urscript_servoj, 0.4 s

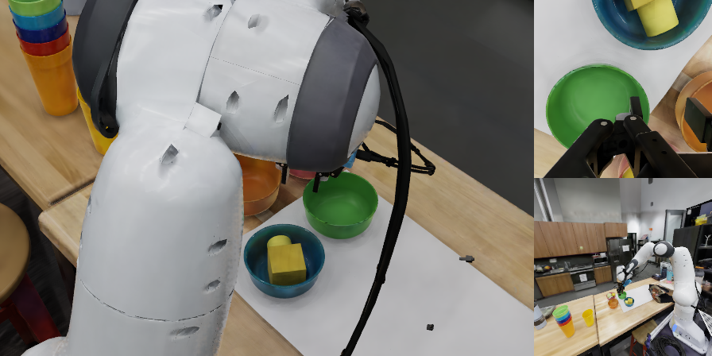R joints 1 18 18 -123 -4 140 0, 531 196 112, -3 6 -100, -36 93 7, 46. Camera -161 -266 965, 56 42 -71, 60 -80 0
servoj([0.0183, 0.3063, 0.3153, -2.1514, -0.0669, 2.4474, -0.0020])
rq_move(124)

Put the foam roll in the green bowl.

servoj([-0.0449, 0.1860, 0.3746, -2.3205, -0.0005, 2.4865, -0.3139])
rq_move(126)
